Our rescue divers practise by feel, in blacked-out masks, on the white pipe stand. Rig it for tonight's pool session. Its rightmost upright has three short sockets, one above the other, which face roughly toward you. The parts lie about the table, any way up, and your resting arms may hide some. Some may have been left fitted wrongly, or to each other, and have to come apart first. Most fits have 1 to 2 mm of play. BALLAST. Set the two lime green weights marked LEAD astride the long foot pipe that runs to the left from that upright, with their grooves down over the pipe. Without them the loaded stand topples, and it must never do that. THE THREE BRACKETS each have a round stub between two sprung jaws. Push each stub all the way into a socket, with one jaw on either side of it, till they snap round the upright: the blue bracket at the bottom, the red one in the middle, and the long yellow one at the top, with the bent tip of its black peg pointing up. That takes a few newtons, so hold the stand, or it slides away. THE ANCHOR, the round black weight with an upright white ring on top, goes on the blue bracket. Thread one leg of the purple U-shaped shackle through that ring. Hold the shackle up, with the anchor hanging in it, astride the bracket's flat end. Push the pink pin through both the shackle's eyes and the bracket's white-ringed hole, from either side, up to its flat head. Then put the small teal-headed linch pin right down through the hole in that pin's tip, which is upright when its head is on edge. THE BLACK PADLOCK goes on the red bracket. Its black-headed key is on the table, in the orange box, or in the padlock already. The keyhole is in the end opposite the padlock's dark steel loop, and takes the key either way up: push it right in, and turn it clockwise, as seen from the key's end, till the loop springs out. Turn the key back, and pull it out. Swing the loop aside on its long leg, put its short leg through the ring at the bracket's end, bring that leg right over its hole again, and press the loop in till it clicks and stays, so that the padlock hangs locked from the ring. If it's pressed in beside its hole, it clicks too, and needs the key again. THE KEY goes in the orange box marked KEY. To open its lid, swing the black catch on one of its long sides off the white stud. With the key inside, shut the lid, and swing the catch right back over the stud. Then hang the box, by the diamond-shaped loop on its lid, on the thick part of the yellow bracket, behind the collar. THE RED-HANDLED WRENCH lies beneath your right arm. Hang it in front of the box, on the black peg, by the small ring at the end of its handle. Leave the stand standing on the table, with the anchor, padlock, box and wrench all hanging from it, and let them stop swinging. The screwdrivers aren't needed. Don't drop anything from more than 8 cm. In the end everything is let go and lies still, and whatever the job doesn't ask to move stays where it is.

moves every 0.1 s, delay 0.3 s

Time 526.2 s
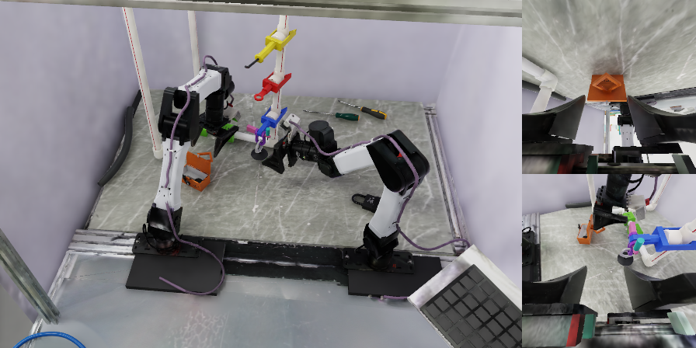C547 R504756506414521547548499588077 L454768524489598482584499446086

R460507502503506504500 L491477473510497495500
R457500506504506506500 L492481474510497494500
R455500506504505506500 L492483475511496494500
R455502505503505506500 L492484475512496493500
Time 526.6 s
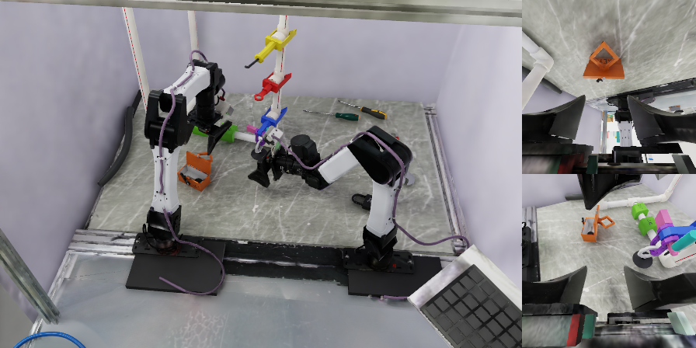C547 R493767502416526547549500587077 L451758515494599489586500449086

R457503504503505506500 L493486476512496494500
R458507502503505506500 L494489477513496493500
R458509501502505506500 L495491478513497493500
R459509500502504506500 L495494479513497493500
